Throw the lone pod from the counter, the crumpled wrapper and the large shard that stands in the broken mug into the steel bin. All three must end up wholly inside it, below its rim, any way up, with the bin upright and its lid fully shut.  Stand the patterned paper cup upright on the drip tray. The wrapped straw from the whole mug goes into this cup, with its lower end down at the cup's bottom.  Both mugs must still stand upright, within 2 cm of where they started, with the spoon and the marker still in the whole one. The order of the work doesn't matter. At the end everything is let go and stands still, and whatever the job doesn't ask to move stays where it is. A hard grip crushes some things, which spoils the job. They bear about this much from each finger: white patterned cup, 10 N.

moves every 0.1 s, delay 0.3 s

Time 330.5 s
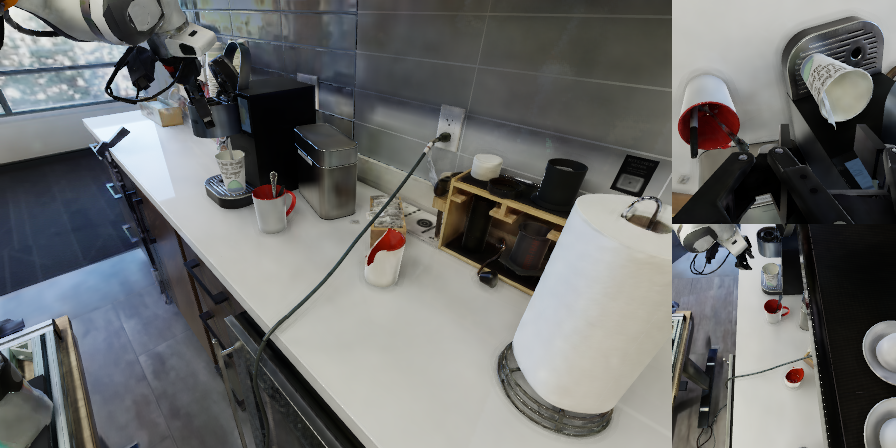C534 R421563455508593535454472585051e371489322

hold
hold
hold
hold
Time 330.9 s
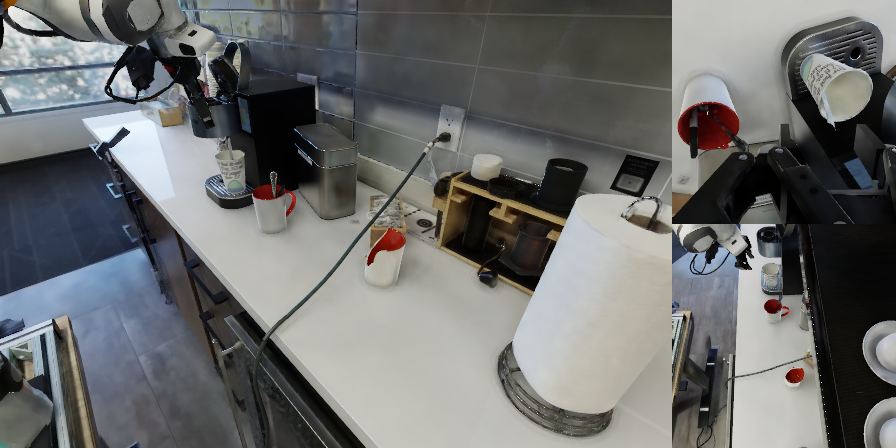C534 R421563455508593535454472584051e371489321

hold
hold
hold
hold
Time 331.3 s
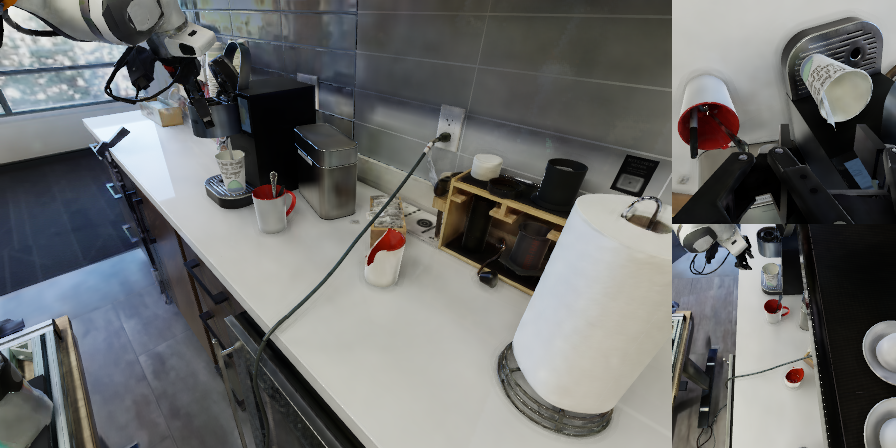C534 R421563455508593535454472584051e371489321

done
